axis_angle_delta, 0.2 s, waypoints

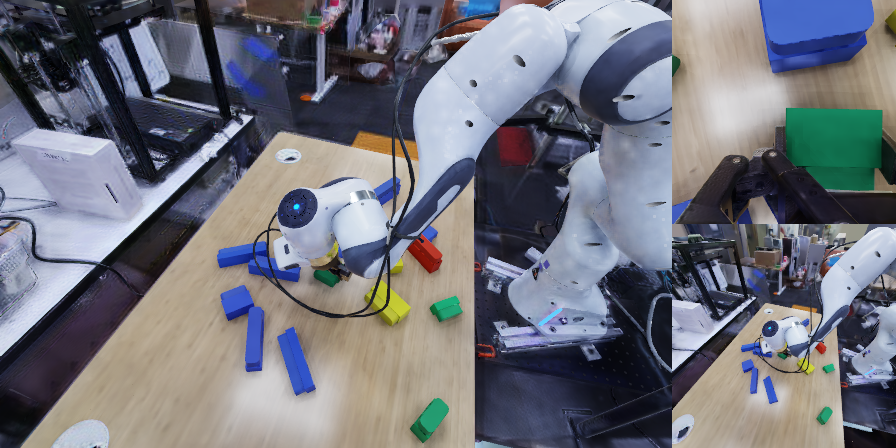R 524 28 20, -15 -36 -92, -93 38 0, 64. Camera 467 513 693, 7 -69 -72, -98 -16 5

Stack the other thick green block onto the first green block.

position: -0.2 -0.1 0.1; rotation: 0.02 0.84 -0.55 0.1; gripper: 2.4
